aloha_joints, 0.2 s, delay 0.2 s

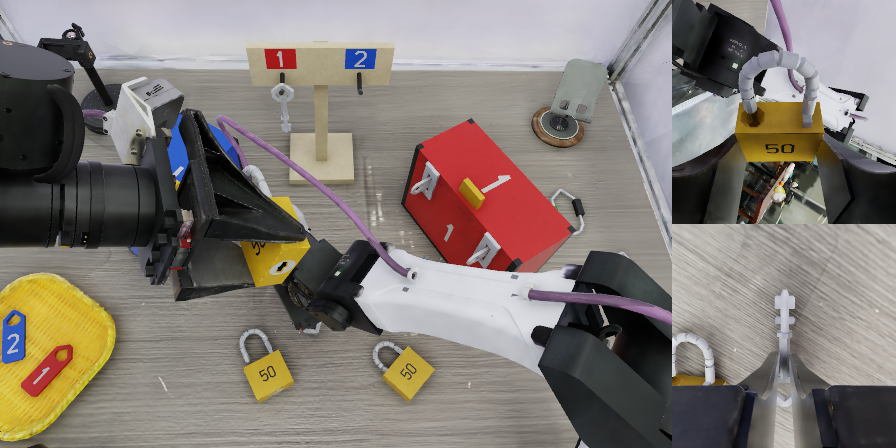R joints 55 110 69 -20 9 20, 250 35 34, 40 31 -86, 55 -83 -5, 7. L joints -33 68 83 -51 34 -70, 177 42 369, 24 -84 -49, 18 -45 87, 54. Camera 5 0 720, 48 -2 -88, -1 -100 2
[-0.581, 1.186, 1.454, -0.897, 0.597, -1.225, 0.62, 0.963, 1.911, 1.198, -0.352, 0.159, 0.353, 0.08]

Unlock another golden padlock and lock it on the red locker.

[-0.581, 1.186, 1.454, -0.897, 0.597, -1.225, 0.15, 0.973, 1.938, 1.187, -0.301, 0.196, 0.344, 0.00]
